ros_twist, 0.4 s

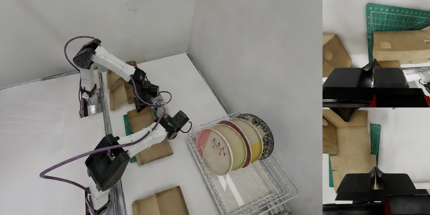R 366 -46 79, -1 68 -73, 100 2 1, 2. L 271 118 50, 1 -8 -100, 5 -100 8, 2. Camera 253 -375 825, 16 51 -84, 95 -30 0

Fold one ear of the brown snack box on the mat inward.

right_twist: {linear: {x: 0.073, y: 0.042, z: -0.021}, angular: {x: 0.00, y: -0.03, z: 0.04}}
right_gripper: {position: 0.001}
left_twist: {linear: {x: 0.004, y: -0.001, z: 0.000}, angular: {x: 0.00, y: -0.01, z: 0.00}}
left_gripper: {position: 0.000}
